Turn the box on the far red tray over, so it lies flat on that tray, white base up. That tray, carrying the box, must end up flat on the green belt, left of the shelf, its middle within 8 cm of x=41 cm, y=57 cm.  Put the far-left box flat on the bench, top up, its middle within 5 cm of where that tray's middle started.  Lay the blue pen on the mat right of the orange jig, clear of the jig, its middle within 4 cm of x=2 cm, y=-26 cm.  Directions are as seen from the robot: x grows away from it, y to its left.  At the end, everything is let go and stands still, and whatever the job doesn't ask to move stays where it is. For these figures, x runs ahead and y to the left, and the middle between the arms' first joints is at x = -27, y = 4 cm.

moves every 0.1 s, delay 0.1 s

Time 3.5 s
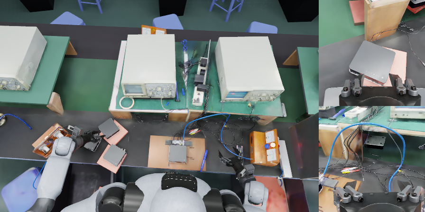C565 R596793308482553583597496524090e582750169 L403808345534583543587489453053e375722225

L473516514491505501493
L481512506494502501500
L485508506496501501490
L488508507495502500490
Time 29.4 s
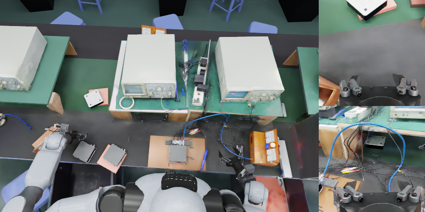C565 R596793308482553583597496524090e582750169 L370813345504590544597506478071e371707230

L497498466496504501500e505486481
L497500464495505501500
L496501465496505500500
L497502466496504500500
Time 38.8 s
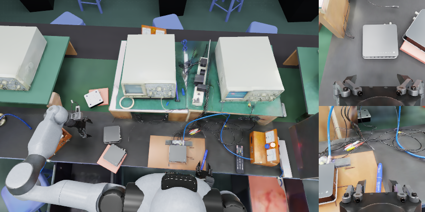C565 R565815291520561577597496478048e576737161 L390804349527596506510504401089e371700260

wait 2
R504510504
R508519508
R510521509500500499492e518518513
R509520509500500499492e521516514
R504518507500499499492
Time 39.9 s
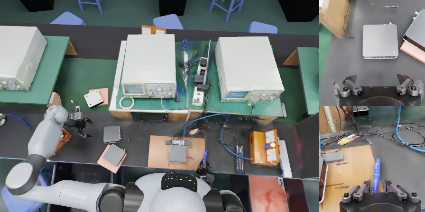C565 R568827295520561577597497477013e582745166 L390804349527596506510504401089e371700260

R500500501500499500487
R499496500500499500487
R500491500500500500487
R503482500
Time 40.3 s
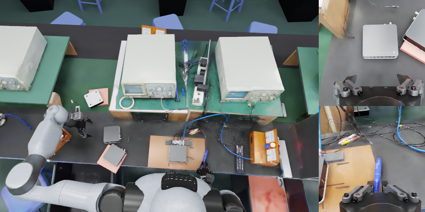C565 R568826296520561577597496478013e585744167 L390804349527596506510504401089e371700260

R507475500
R506483500
R502493501
hold
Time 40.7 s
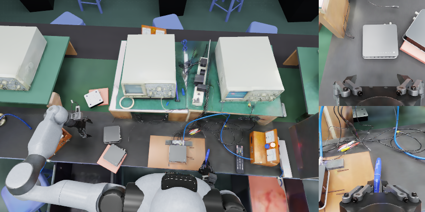C565 R570820295520561577597497478013e587742166 L390804349527596506510504401089e371700260

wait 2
R512500507500498500490
R522502514500496500490
R532502519501495498490
R533505518501495498490
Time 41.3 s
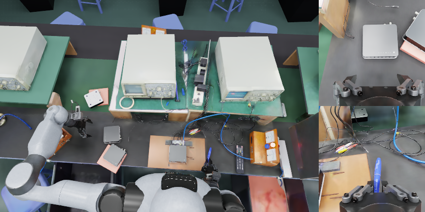C565 R577820300515561578598497483013e591742168 L390804349527596506510504401089e371700260

R526505513500496499490
R521512507
R520518504
R514519501
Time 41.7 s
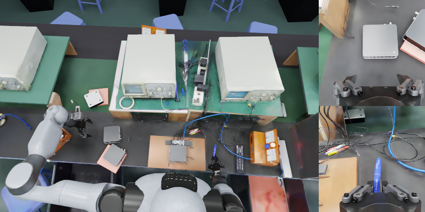C565 R586825303513561579599497486013e597743171 L390804349527596506510504401089e371700260

R507515500
R501509500500500500523
R500504500500500500523
R499499500500499500519
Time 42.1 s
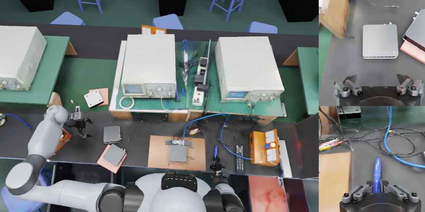C565 R588828303513561578599496486030e598744172 L390804349527596506510504401089e371700260

R499498500500500500506
R500486496500500500505e496492493
R499476492500500500505
R498464487500500500529
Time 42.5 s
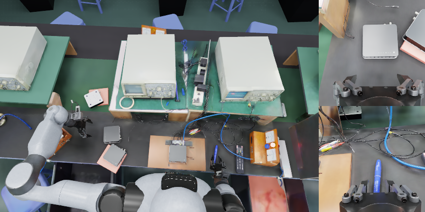C565 R588825302513561578599496486037e597741170 L390804349527596506510504401089e371700260

R498458483500500500526
R498459483501500500540
R497465485500500500529
R498481491500500500519
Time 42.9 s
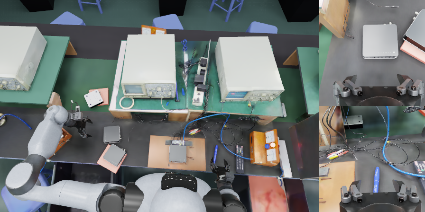C565 R587810296513561578599496486077e596729164 L390804349527596506510504401089e371700260

R499493498500500500506
hold
hold
hold
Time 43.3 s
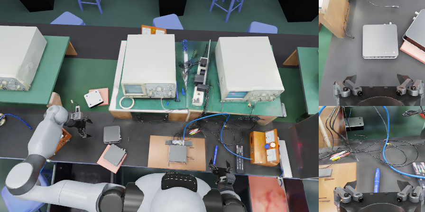C565 R586807294513561578599496487089e595724162 L390804349527596506510504401089e371700260

hold
hold
hold
hold
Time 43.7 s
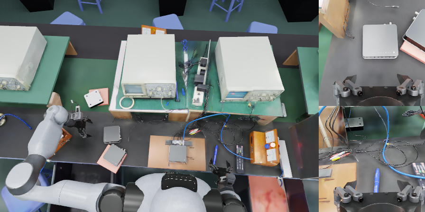C565 R586806294513561578599496486089e595724162 L390804349527596506510504401089e371700260

hold
hold
hold
hold
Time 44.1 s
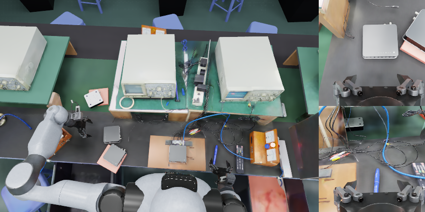C565 R586806294513561578599496486089e595724162 L390804349527596506510504401089e371700260

hold
hold
hold
